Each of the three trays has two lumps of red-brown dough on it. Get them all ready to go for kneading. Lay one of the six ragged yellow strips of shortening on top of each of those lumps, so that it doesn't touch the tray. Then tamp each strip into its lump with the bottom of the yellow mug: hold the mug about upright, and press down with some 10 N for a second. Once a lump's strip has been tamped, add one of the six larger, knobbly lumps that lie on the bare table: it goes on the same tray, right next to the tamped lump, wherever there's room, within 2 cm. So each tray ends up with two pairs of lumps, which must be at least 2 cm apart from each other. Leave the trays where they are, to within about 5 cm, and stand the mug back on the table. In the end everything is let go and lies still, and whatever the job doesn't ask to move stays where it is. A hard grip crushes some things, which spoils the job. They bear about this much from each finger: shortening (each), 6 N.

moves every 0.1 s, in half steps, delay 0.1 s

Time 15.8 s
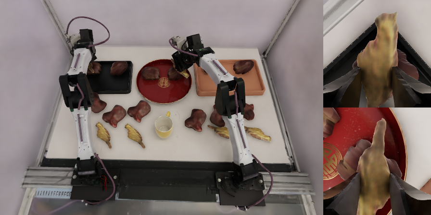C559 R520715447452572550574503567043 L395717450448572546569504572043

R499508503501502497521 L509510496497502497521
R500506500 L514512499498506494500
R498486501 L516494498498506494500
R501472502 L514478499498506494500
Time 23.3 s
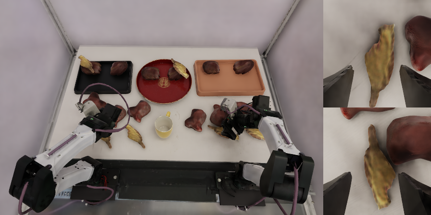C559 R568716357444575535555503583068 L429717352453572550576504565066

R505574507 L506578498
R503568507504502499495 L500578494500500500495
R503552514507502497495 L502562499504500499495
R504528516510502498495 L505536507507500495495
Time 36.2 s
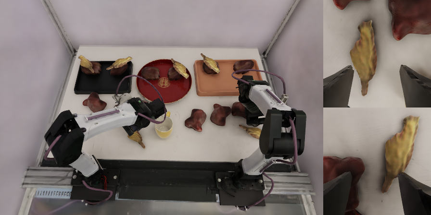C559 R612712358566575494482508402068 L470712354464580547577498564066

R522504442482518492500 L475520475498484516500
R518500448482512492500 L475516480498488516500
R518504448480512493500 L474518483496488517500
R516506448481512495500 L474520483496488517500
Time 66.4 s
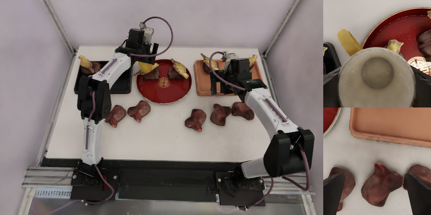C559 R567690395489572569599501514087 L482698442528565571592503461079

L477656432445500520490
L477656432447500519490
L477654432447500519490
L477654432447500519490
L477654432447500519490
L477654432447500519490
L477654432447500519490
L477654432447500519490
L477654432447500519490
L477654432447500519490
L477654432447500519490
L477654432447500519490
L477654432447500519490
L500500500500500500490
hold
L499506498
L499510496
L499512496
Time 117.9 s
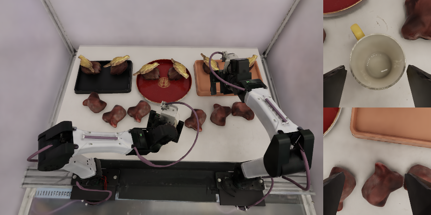C559 R566691395488572569599501516087 L507703350534551579591504458085

R428502443497472499500 L415474515482500514500
R432504439497472499500 L411490525478504515500
R436508437495472498500 L415504523477510518500
R430512433495470498500 L413514524475516519500
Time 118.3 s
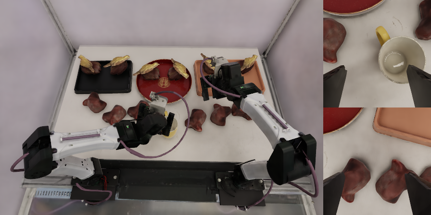C559 R555690388479571567596501528087 L496697354531556577592504460085

R445510444495476498500 L435516511479516517500
R448510445495476498500 L436524506478518515500
R447510444495476498500 L436528506476520516500
R435512435494470496500 L422530516474520515500
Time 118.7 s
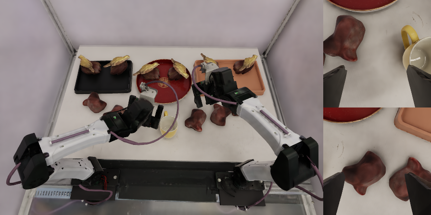C559 R545690382471572563592501540087 L485698360530564571591505458085

R449512443494476496500 L435522511477516513500
R450512445497476497500 L442524506477520512500
R452514444497476497500 L444524505477522512500
R440514436497472497500 L433524516476522510500
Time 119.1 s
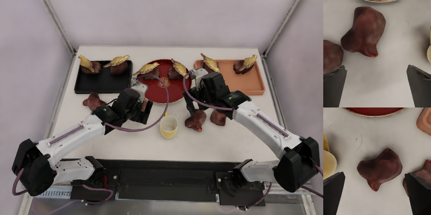C559 R535691375464573558586501552087 L473701365528572564589506455085

R451510448497478497500 L445518513480516508500
R452512450497480497500 L454518514479520506500
R449514449497478497500 L457512517479522506500
R440518442497474497500 L447510528478522504500
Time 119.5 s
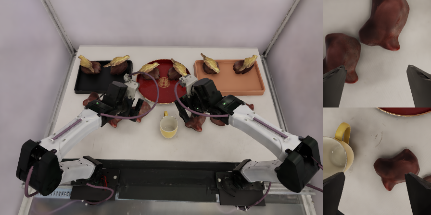C559 R525691367457573553578501563087 L462706369525579556588506452085

R453518452497480497500 L455504522484516502500
R458522461497484497500 L465506516486518501500
R464526469496486495500 L476506510486520501500
R462526470497486497500 L475504514487518501500
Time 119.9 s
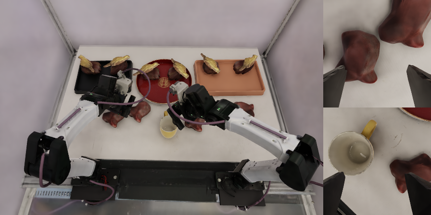C559 R517692360451574547570501572087 L453709374524584548586505449085

R465524473497488497500 L474502515487514501500
R470518480500490500500 L480500508488512498500
R477514486500494500500 L491494504490512497500
R480518488500494500500 L496494501492510497500
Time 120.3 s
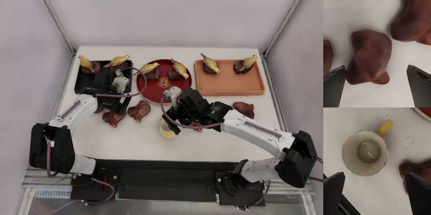C559 R512694357449575543565501576087 L448712376524587543584504445085

R485520489 L500496500492508497500
R485522489497494499500 L498498501492506497500
R485524489497494499500 L496500501492506497500
R485524489497494499500 L494500502492506497500
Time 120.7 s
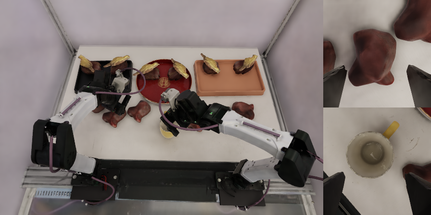C559 R510695355448575542563501577087 L446714377524588540582504443085

R485522489499494498500 L498496501494506496500
R487518490 L503490501495504493500
R490514491 L506486500497504493500
R493512494 L508484499497504493500
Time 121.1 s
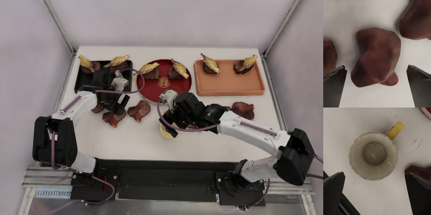C559 R509697355448575541562501578087 L444716377523589538582504442085

R495512493 L508484499498502494500
R495512493 L508484499498502494500
R495512493 L506488500496502495500
R496512495 L505494496
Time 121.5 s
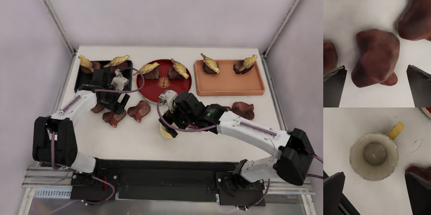C559 R508697354448575541562501579087 L445714378525589539581503441085

R497508497 L501500493
R497504499 L500504494
L500502496
hold
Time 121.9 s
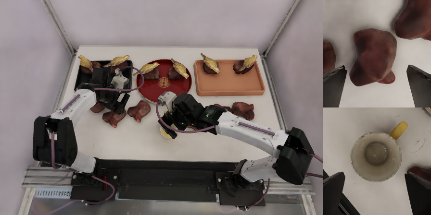C559 R508698354448575540561501579087 L446713377526589537581500441085

hold
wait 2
R498514505 L497514503
R496528510 L494530507503498501500
R484552519 L492558507
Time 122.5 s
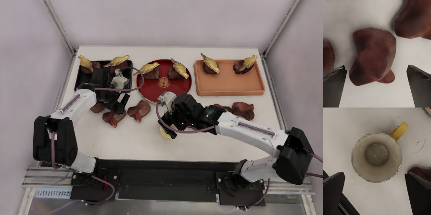C559 R507699354448575540561501579087 L446714377526589536581500441085

R474566527 L492582507504498500500
R468560534 L494588502
R467546535503500507500 L496576506
R470526532506500509500 L500560504
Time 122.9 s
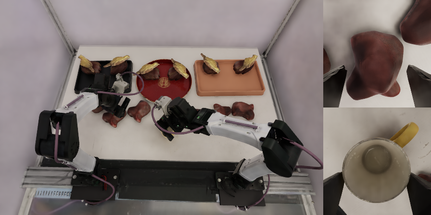C559 R505711356450578538561500579087 L444724378526590536581500442085

R471516529506500509500 L501552502
R480506521505500507500 L500530504
R489500515502500506500 L501518502
R496492512 L500510500
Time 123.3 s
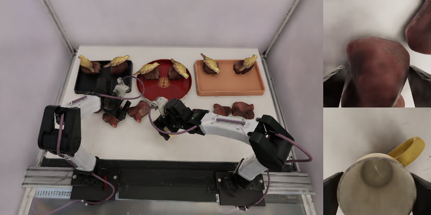C559 R502715358449577539561501579087 L444730378526590536581501442085

R497492510 L499510496
R499494507501500502460 L499512492500500500460
R500496506501500502460 L498514490499500498460
R500496504501500502460 L496512491500500500460
